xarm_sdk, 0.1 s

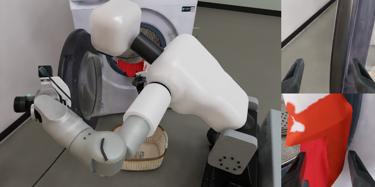R 267 -289 348, 53 -82 -23, -26 10 -96, 36. L 293 253 633, 62 -71 -33, -77 -63 -9, 41. Camera -149 579 1028, 32 -69 -65, -91 -42 0
right.set_servo_cartesian([267.5, -288.8, 348.0, -103.3, -9.4, -145.0])
right.set_gripper_position(740)
left.set_servo_cartesian([292.7, 253.3, 633.2, -164.5, -70.2, -65.5])
left.set_gripper_position(850)

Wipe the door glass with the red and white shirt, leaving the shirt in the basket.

right.set_servo_cartesian([267.4, -289.6, 346.1, -103.0, -9.6, -145.1])
right.set_gripper_position(0)
left.set_servo_cartesian([294.3, 250.6, 631.3, -164.5, -70.2, -65.4])
